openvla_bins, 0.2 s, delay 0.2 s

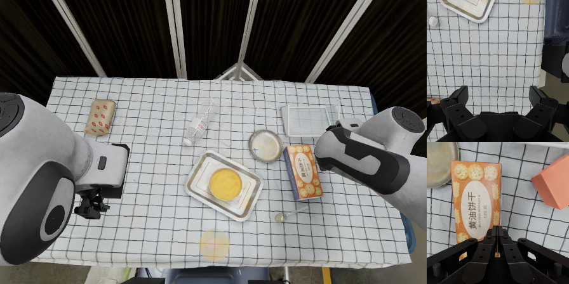R 369 82 777, -8 39 92, 99 -8 12, 1. L -237 101 531, -4 39 92, -3 92 -39, 85. Camera 843, 4 -39 -92

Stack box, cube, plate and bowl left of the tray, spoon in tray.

128 128 128 128 128 128 0 128 128 128 128 128 128 255
